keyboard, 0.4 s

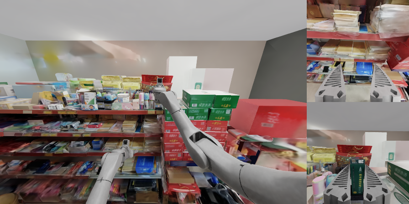R 57 102 837, 6 0 100, 100 1 -6, 54. L -207 658 653, 0 64 77, 100 -3 2, 118. Base. Camera 335, 0 28 96, 100 0 0

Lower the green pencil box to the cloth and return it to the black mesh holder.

R> f22 w3 x7
